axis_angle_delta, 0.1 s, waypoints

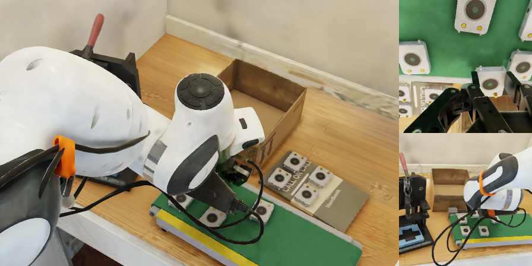R 664 -44 95, 28 7 -96, -15 99 3, 37. Camera 149 -369 899, 54 40 -74, 59 -81 0

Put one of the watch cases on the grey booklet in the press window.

position: -6.6 7.3 1.3; rotation: -0.59 -0.45 0.67 2.3; gripper: 2.0
